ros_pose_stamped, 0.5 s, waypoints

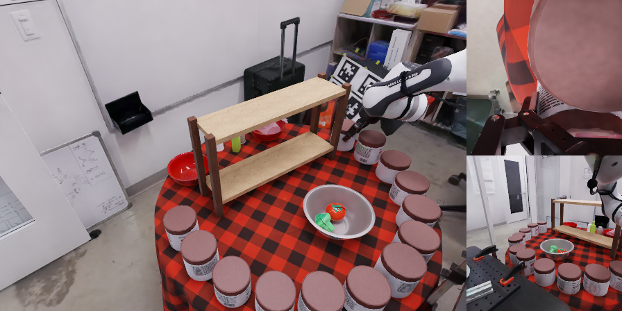R 669 -439 60, 38 0 -92, 3 100 2, 84. Camera 294 493 720, 59 -50 -63, -68 -73 -5
pose: {position: {x: 0.6694, y: -0.4394, z: 0.0597}, orientation: {x: 0.016, y: 0.981, z: 0.005, w: 0.194}}
gripper: {position: 0.0842}

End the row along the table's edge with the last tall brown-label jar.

pose: {position: {x: 0.6759, y: -0.4412, z: 0.0601}, orientation: {x: 0.020, y: 0.980, z: -0.004, w: 0.199}}
gripper: {position: 0.0438}
